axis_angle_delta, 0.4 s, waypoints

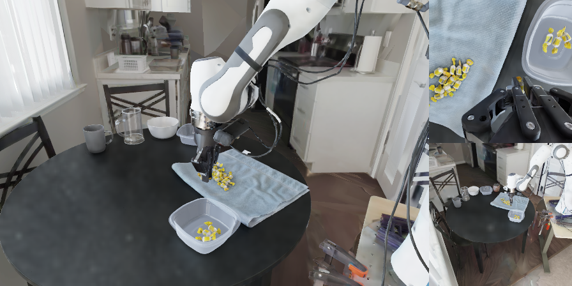R 563 -3 115, -2 1 -100, -9 100 1, 14. Camera 152 589 550, 50 -76 -41, -83 -55 2

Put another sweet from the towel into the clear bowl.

position: -4.9 11.6 -1.5; rotation: -0.14 -0.43 -0.89 2.4; gripper: 0.0
